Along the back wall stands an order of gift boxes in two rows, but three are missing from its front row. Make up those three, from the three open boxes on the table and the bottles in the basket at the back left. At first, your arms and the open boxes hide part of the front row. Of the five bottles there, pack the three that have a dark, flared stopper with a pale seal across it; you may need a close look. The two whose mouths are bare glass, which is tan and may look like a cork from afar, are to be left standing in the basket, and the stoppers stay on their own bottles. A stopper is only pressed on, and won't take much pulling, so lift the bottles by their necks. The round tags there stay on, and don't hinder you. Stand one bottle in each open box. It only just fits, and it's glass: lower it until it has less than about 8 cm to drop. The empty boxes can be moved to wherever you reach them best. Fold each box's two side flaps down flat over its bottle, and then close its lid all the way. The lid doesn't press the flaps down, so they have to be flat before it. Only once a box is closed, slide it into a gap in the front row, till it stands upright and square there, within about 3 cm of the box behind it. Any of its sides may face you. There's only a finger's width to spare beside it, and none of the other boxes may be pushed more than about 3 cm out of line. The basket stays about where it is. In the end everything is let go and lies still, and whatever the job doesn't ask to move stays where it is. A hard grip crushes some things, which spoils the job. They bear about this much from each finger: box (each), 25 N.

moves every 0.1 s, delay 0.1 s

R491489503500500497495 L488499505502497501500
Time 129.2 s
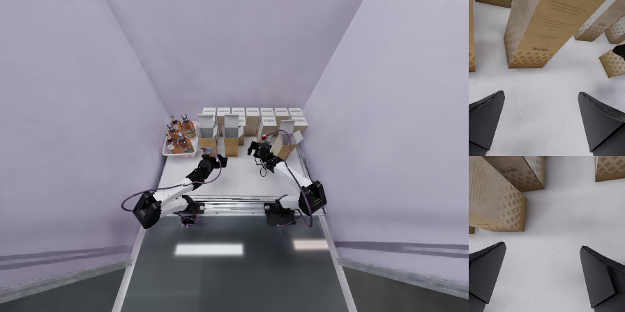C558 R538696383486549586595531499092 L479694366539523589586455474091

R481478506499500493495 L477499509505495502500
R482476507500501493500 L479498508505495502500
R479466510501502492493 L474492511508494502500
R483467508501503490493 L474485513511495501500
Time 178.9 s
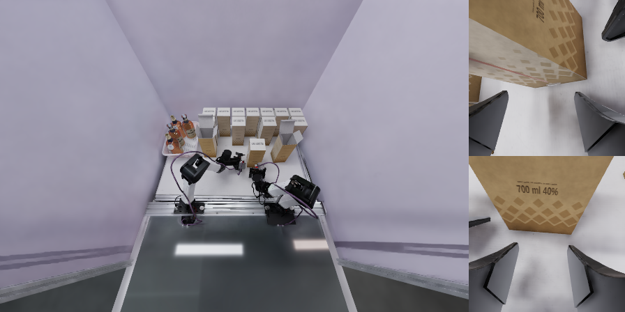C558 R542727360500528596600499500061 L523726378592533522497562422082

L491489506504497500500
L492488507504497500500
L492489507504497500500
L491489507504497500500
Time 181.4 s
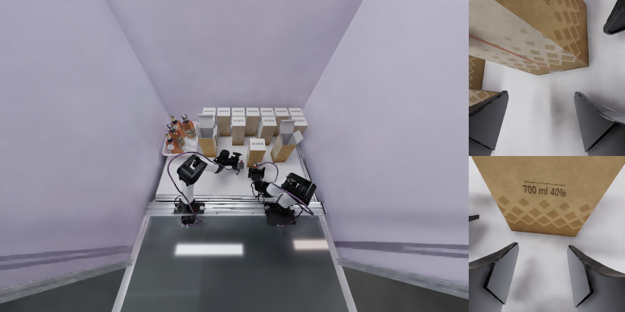C558 R540729362499528596600497502061 L517725378589535528501561421081

R488463536513494510500 L460454506489473493490
R498459533515497510500 L455457507488472493495
R505462529514500508500 L453467506486472494493
R508458531516502509500 L451475504484473495500
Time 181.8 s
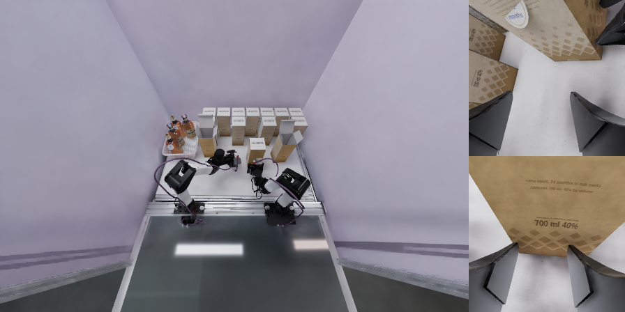C558 R538724370494522597600501506061 L507711379583532545522556420071

R506460527515502509500 L462484502485478496500
R501479527512502505500 L463485501486479496500
R497497528509502501500 L462485501486479497500
R495508527506502499500 L464485501487480497500
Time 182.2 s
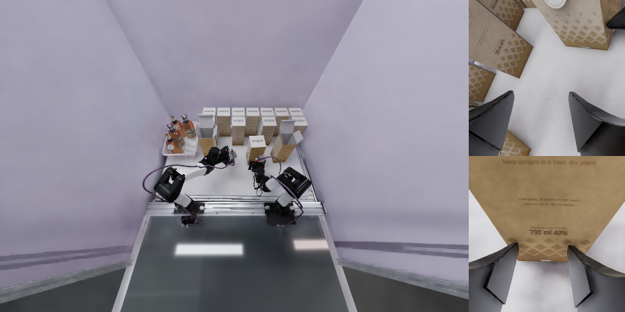C558 R540721375494516598600502506061 L497704379574534557540546421068

R496504533506502500500 L461478502488479496493
R499493538507503502500 L460472504489478495493
R500485537508503503500 L466472505491480495495
R500484541508502503500 L465467507492479494500
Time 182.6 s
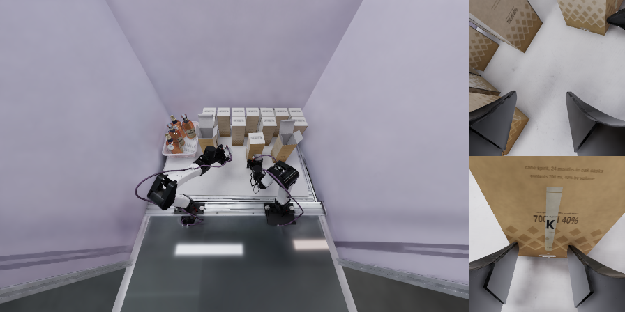C558 R538726383495516599600499505061 L486701379564541565554537424061

R501485542508502503500 L463466506491478494500
R501488537507501502500 L467471506492481495500
R502491540507501502500 L464468506492479494493
R503496540506501501500 L463468505491478494493
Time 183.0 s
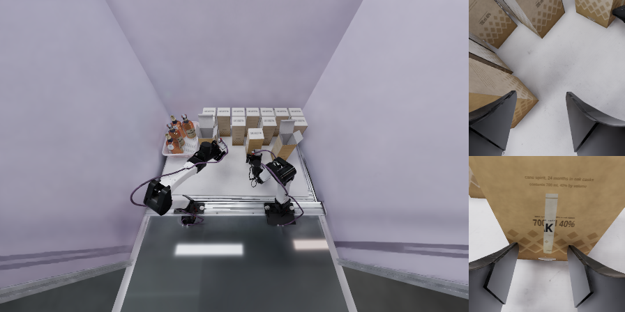C558 R538724393497513599600500503061 L477694381553544572567530433061

R503498535505501501500 L467472504492481495495
R504499538504501500500 L464468505492479494500
R504498539503501500500 L462468504491478494500
R504499534 L468472504492481494500
